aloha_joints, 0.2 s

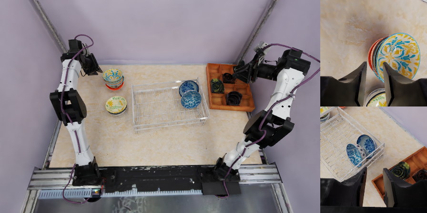R joints -32 104 117 -83 -70 -68, 383 -364 338, 59 74 -32, 78 -63 -2, 30. L joints 8 133 130 -50 14 -17, 564 336 149, 59 -15 -79, 23 -91 35, 25. Camera -137 7 924, 51 -3 -86, -3 -100 2
[0.147, 2.317, 2.262, -0.880, 0.238, -0.291, 0.28, -0.558, 1.811, 2.047, -1.452, -1.229, -1.190, 0.33]

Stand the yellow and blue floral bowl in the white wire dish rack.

[0.132, 2.318, 2.212, -0.828, 0.228, -0.292, 0.28, -0.558, 1.811, 2.047, -1.452, -1.229, -1.190, 0.33]
